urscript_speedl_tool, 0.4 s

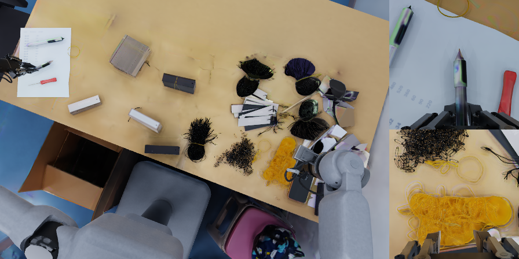R 351 985 -18, -3 100 2, 45 0 89, 39. L -646 1111 366, 37 91 20, 47 0 -88, 13. Camera 1137, 0 99 10, 100 0 0

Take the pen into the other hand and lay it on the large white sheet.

speedl(in_tool([0.001, 0.001, 0.000, 0.00, 0.00, 0.00]), a=5) # right
rq_move(138) # right
speedl(in_tool([-0.003, 0.000, 0.008, -0.01, 0.00, 0.00]), a=5) # left
rq_move(180) # left
